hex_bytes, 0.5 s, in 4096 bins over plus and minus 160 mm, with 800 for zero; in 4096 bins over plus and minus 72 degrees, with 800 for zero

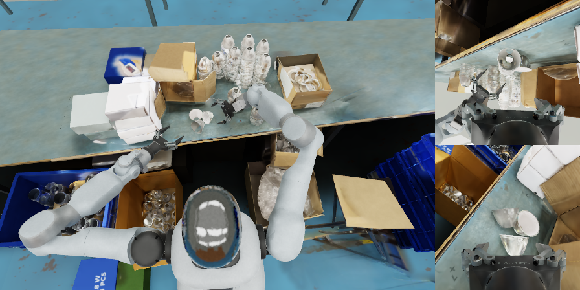R -40 1090 705, -70 71 10, -42 -53 73, 93. L -221 1014 567, 61 26 75, -79 5 62, 93. Camera 1166, -2 90 44, 100 2 0

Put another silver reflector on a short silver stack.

7F182287080E83180E12E8177E87D081480D808132
